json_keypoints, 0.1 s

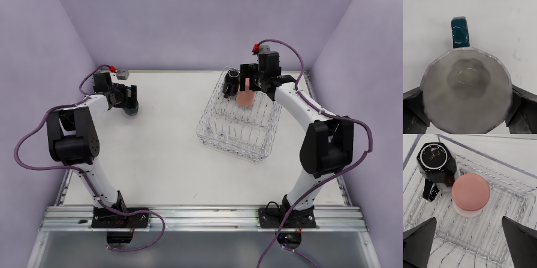R 503 -204 192, 80 5 -60, 8 -100 1, 88. L 493 348 78, 71 -12 -69, -15 -99 2, 80. Camera -111 12 855, 49 0 -87, 0 -100 0
{"right": {"points": [407.2, -210.7, 263.7, 498.9, -150.1, 191.1, 507.1, -258.0, 192.2]}, "left": {"points": [407.6, 362.4, 161.4, 485.2, 298.2, 79.1, 500.3, 397.2, 77.1]}}

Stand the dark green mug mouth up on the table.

{"right": {"points": [407.8, -209.4, 265.8, 499.9, -148.2, 194.4, 508.3, -256.3, 194.9]}, "left": {"points": [408.1, 365.3, 160.0, 490.2, 322.4, 78.3, 499.1, 380.6, 77.8]}}
